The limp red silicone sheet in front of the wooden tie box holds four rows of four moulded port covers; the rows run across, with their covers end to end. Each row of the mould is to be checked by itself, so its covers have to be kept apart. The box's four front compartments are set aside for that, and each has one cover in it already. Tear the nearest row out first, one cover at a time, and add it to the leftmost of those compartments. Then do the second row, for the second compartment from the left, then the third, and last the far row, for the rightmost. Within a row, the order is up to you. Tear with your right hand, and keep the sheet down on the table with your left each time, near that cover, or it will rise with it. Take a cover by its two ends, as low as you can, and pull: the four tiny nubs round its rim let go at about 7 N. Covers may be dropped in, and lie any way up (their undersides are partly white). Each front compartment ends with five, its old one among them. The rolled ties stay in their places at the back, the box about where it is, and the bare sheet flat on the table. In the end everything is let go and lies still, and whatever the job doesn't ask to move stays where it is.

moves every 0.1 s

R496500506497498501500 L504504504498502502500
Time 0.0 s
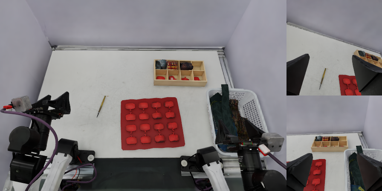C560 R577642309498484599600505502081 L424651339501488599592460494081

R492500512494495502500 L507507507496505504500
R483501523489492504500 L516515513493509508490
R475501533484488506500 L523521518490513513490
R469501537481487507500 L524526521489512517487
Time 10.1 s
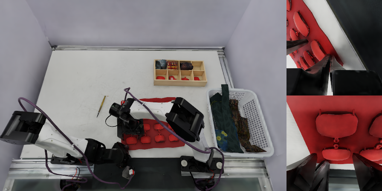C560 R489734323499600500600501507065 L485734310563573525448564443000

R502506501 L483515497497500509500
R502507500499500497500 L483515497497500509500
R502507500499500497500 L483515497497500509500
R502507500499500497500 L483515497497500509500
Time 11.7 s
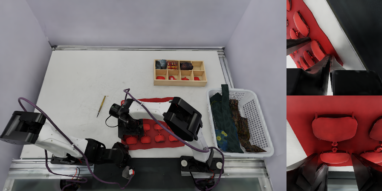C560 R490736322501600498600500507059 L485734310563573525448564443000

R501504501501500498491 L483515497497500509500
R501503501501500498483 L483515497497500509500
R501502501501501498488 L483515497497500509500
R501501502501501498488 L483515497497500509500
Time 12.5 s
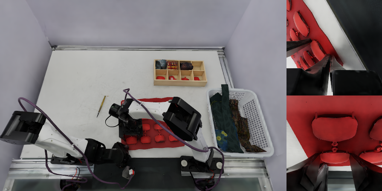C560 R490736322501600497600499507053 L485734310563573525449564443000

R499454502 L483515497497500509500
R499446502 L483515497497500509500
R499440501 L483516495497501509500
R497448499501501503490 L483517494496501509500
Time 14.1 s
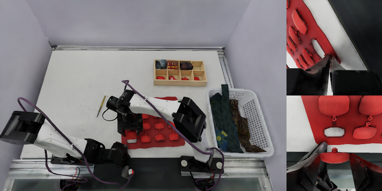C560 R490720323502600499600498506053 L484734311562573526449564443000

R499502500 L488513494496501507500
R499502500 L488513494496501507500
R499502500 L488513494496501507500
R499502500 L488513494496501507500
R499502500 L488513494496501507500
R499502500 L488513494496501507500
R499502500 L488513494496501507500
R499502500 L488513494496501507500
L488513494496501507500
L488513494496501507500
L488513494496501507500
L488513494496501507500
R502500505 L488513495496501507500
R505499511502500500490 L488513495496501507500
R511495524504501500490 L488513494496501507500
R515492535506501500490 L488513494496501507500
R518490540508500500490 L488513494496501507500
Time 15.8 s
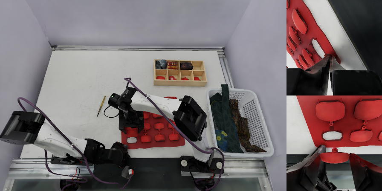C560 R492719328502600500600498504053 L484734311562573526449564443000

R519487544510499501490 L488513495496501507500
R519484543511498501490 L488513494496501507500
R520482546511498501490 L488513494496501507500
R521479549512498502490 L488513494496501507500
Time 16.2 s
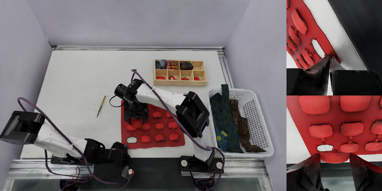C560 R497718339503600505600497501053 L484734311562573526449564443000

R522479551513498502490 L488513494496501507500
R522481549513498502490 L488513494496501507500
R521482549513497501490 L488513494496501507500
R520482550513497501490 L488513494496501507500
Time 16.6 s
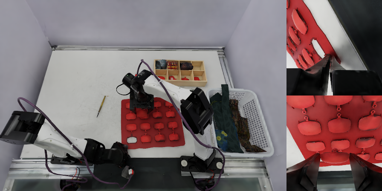C560 R503716352503599513600497500053 L484734311562573526449564443000

R521483551512497501490 L488513494496501507500
R521486551512498501490 L488513495496501507500
R522490550511498500490 L488513494496501507500
R522493550510498499490 L488513494496501507500
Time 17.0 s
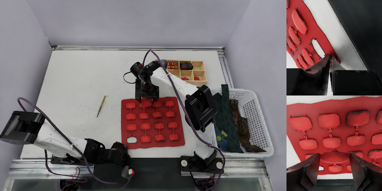C560 R509712366500598521600500498053 L484734311562573526449564443000

R521496550510497499490 L488513494496501507500
R521499551510497498490 L488513495496501507500
R522501550509498498490 L488513494496501507500
R521500551510498498490 L488513494496501507500
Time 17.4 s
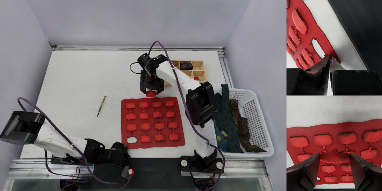C560 R515712379500596527600501497053 L484734311562573526449564443000

R521500552510498498490 L488513494496501507500
R521500552510498498490 L488513494496501507500
R521500552510498498490 L488513494496501507500
R521500552510499498490 L488513494496501507500
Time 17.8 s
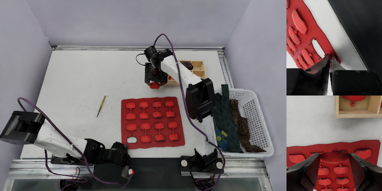C560 R521713392500594533600501497053 L484734311562573526449564443000

R521500551509499498490 L488513494496501507500
R520500549508499498490 L488513495496501507500
R516499538507498498490 L488513494496501507500
R514500531506498498490 L488513494496501507500
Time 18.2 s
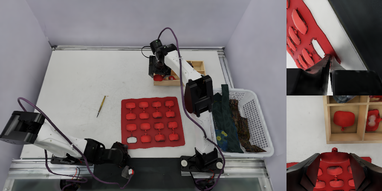C560 R526713404501593538600501495053 L484734311562573526449564443000

R513499526505498498490 L488513494496501507500
R511498526505498498490 L488513494496501507500
R510499524505498498490 L488513494496501507500
R511500520504499498490 L488513494496501507500
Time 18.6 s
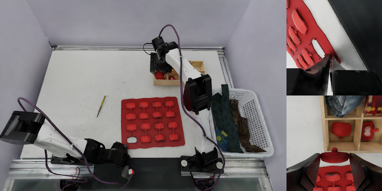C560 R528713410500591541600501496053 L484734311562573526449564443000

R510500515503499498490 L488513495496501507500
R509500515503499498490 L488513494496501507500
R508500514503499498490 L488513494496501507500
R509500513503499498490 L488513494496501507500
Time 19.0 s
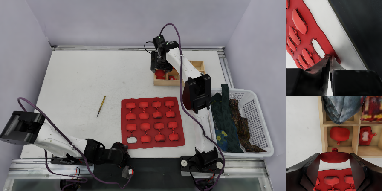C560 R528713413500591542600501496053 L484734311562573526449564443000

R510500513502499498490 L488513495496501507500
R510500514503499498490 L488513494496501507500
R509499513 L488513494496501507500
R508501508 L488513495496501507500
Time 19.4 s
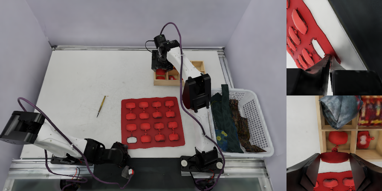C560 R530714415501590543600501496053 L484734311562573526449564443000

R506500507 L488513494496501507500
R506499507 L488513494496501507500
R506499507 L488513494496501507500
R506499507 L488513494496501507500
R505500506 L488513494496501507500
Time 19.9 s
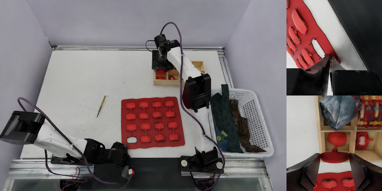C560 R530714416501590543600500497053 L484734311562573526449564443000

R504499505 L488513494496501507500
R502499504 L488513495496501507500
R500499503 L488513495496501507500
R500499502 L488513494496501507500
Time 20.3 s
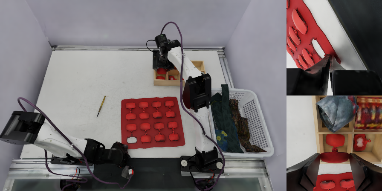C560 R531714416501590544600500498053 L484734311562573526449564443000

L488513494496501507500
L488513495496501507500
L488513494496501507500
L488513494496501507500
L488513494496501507500
R500502499 L488513494496501507500
R500503499 L488513494496501507500
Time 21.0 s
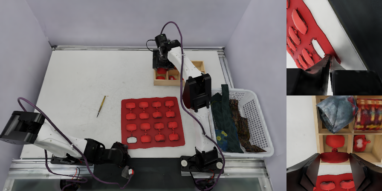C560 R531713417501589545600500498053 L484734311562573526449564443000

R500505499 L492508496496501507500
R501507499 L497503498496501507500
R502509498498499500514 L498488499496501507500
R502511496498499500513 L500473498496502506500
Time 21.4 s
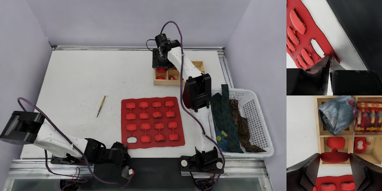C560 R531713418501589546600500498059 L483734310559577525445561443000

R503511496497499500511 L500473498496502505500
R502510495 L504473499
R501505496 L507479500
R501505496 L508484501
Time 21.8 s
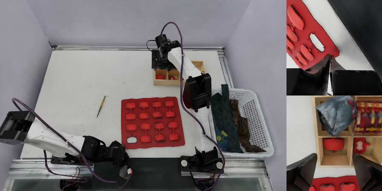C560 R532714418501589546600500498065 L480731310554581523441556442000

R500505496 L511484501500500497500
R500503494 L515481501500499495500
R499502491 L517481501500499494500
R496497481 L517481501499500493500
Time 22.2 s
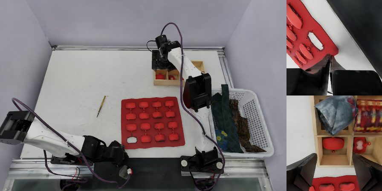C560 R532716417502590544600499498065 L481730310553582523440555442000

R493490472497499500500 L515484501499500494500
R489483463497499501500 L509491501500500496500
R484473459499499503500 L506495500
R481473453498499504500 L510498500
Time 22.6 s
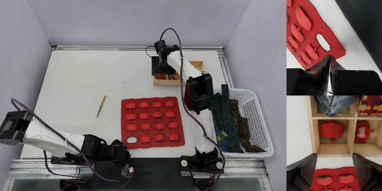C560 R531718407503593538600497500065 L483727310556580523442557441000

R481478451497499504500 L516499500
R482486452496500504500 L528499501
R483492451495501503500 L536500502500501498500
R483494451495501503500 L544499503
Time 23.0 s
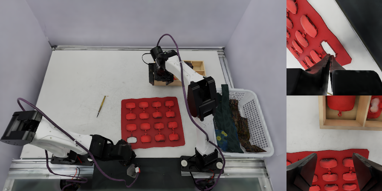C560 R527717393501595532600498502065 L490728311554581523442556442000

R482493452495501503500 L547499503500502497500
R483493453495501504500 L543501502500502497500
R483494453496501504500 L537503502500503497500
R484496451495501503500 L525509501500502497500
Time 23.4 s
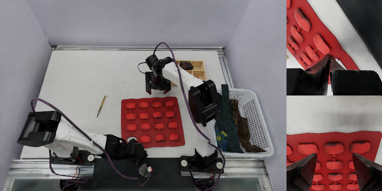C560 R523719379500597526600498504065 L502729311555580523441557443000

R484497452495501503500 L516513500
R483497453496501504500 L509515500
R484498452495502504500 L506514499
R485498452495502504500 L502514500
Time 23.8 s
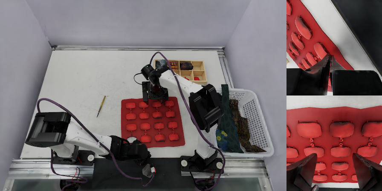C560 R519721365500598520600499506065 L506731311557579522442558443000

R483498453495502504500 L499516500
R484499453495502503500 L494518500
R485500452495502503500 L490521500
R485501452495502503500 L486520500
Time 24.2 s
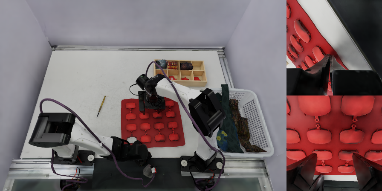C560 R514724352499599514600500508065 L507734311559578522443559443000

R486501452494502503500 L484518499
R486502453494502503500 L481518498
R487504455494502503500 L477520498499500504500
R491502465495503502500 L476520498499500506500
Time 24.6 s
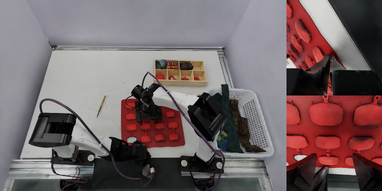C560 R510727339498600508600501510065 L507734311562575522446562443000

R492502470496503502500 L474522498499500507500
R492501476497503502500 L472523497499500508500
R494502475497503502500 L471524497499500509500
R496499480498503502500 L471524498499500510500
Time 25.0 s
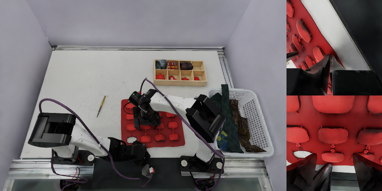C560 R508729333497600505600502509065 L507734311564573522447563443000

R497499483498503502500 L469525498499500511500
R497498485498502502500 L468525498499500511500
R497497487 L468526498499500511500
R498498486 L469525498499500511500
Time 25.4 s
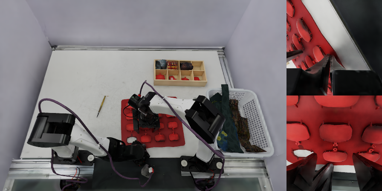C560 R507731331496600504600503509065 L507734311565573522448564443000

R498499486 L469526498499500512500
R499499486 L470526498500500512500
R499499486 L469526498500500512500
R499499486 L471524499500500512500
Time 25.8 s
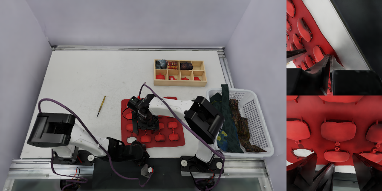C560 R507732329496600504600504509065 L507734311566572522449565443000

R500499487498502500500 L471524499499500513500
R500497489 L471525499499500513500
R500496492 L471524499499500513500
R501495493 L471525498499500513500
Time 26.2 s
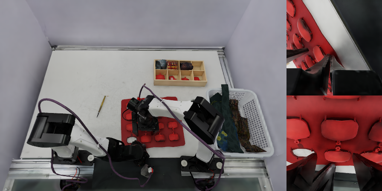C560 R506733328496600504600504508065 L506734311566572522449565443000

R501496493 L471524498499500513500
R501496493 L471525498499500513500
R502496493 L471525499499500513500
R502496494 L471524499499500513500
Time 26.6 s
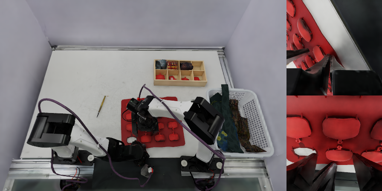C560 R506732327495600503600505507065 L506734311566572522449565443000

R503496496 L471525499499500513500
R503498498 L471525498499500513500
R503500498 L471525498499500513500
R503501499 L471525498499500513500
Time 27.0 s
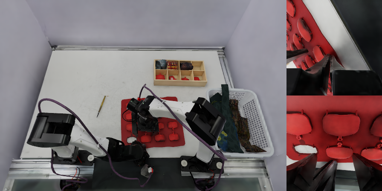C560 R506731326495600503600505507065 L506734311566572522449565443000

R502501499 L471525499499500513500
L471524499499500513500
L471525499499500513500
L471525498499500513500
L471525498499500513500
R502505498499500499500 L471524498499500513500
R504510496498500497500 L471525499499500513500
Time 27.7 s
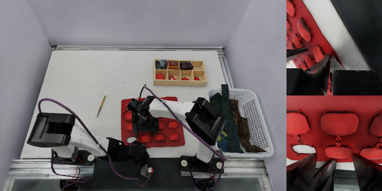C560 R507732326496600503600504507065 L506734311566572522449565443000

R505515495497500495500 L471525499499500513500
R505519495496500494500 L471524499499500513500
R507525495495500492500 L471525498499500513500
R508528494494501491500 L471525498499500513500
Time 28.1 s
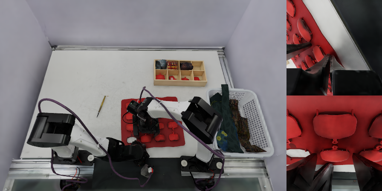C560 R508735324500600499600500507065 L506734311566572522449565443000

R506521496496501493495 L471525498499500513500
R505516497497501495495 L471525499499500513500
R505516498498500495488 L471524499499500513500
R506516499498500495490 L471524499499500513500
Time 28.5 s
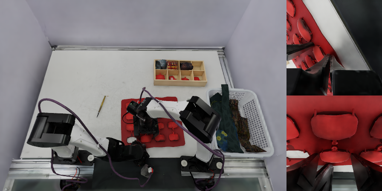C560 R508736323501600498600500507056 L506734311566572522449565443000

R504514500499500495483 L471525498499500513500
R504511501500500496488 L471525498499500513500
R503507501500500498488 L471524498499500513500
R501503502501500499488 L471525499499500513500
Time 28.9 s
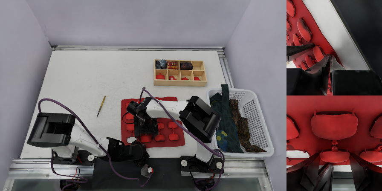C560 R508736323501600497600499507053 L506734311566572522449565443000

R500499503502500500490 L471525499499500513500
R499495503 L471525499499500513500
R499487504 L471525498499500513500
R499479504 L471524498499500513500
R499466504 L471525498499500513500
R499453504 L471524499499500513500
R498446504 L471525499499500513500
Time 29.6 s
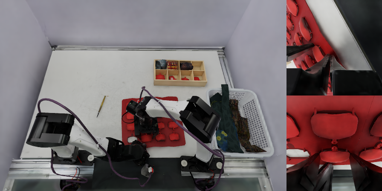C560 R509733324504600497600496507053 L507733312567571523450565443000

R496443503502500503490 L469528498499500515500
R497454502502500504490 L472527497498500513500
R501474499 L476524497498500512500
R502488498 L476524497498500512500
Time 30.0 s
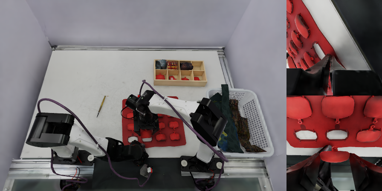C560 R508722324502600499600499506053 L505734312566572523449565444000

R499491500 L476523497498500512500
R497491502 L476523497498500512500
R496492502 L476524497498500512500
R495492503501500503490 L476523497498500512500
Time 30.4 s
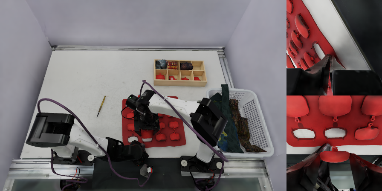C560 R509721324503600498600497507053 L505734312566572523449565444000

R496493502501500503490 L476523497498500512500
R497495502 L476523497498500512500
R499496501 L476523497498500512500
R499497501 L476523497498500512500
